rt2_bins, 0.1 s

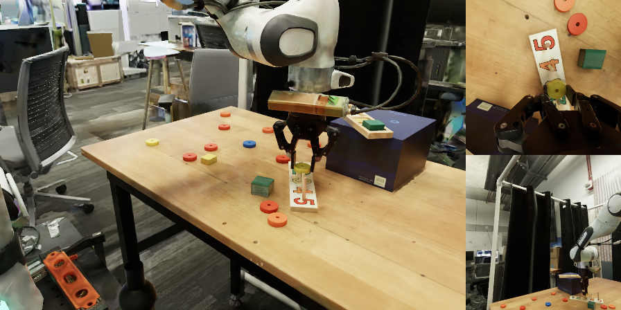R 596 -103 54, 0 0 -100, -50 87 0, 35. Camera 12 -583 397, 58 71 -40, 78 -63 0

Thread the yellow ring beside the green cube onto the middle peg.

0 128 128 128 128 128 128 254
